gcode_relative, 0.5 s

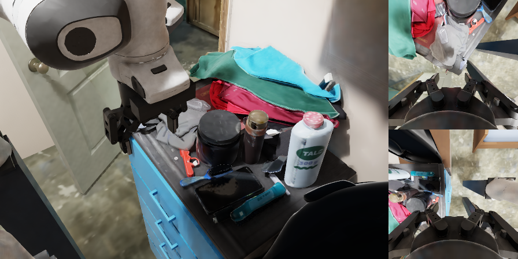R 326 -226 306, -1 -1 -100, -100 0 1, 85. L 485 88 229, -2 12 -99, -87 -49 -4, 70. Camera 172 -588 744, 39 56 -73, 82 -57 0

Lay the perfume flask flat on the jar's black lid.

T2 G91 G1 X34.1 Y-31.6 Z-24.8 A1.8 B0.0 C7.4 S54.6
